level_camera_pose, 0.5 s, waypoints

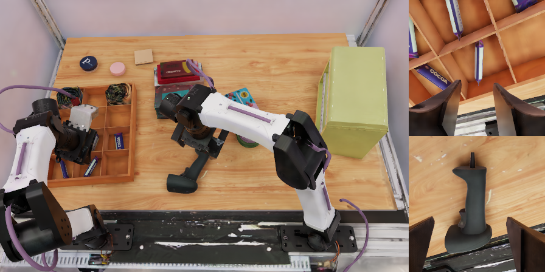R -43 831 418, 9 96 26, 90 3 -44, 87. L -382 844 402, 11 94 32, 94 1 -35, 39. Camera 936, -3 88 48, 100 3 0
R489708354509596526590503456087 L405711350511594532594501465039

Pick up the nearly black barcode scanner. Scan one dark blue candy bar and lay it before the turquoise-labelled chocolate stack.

R489711352511597523590500456088
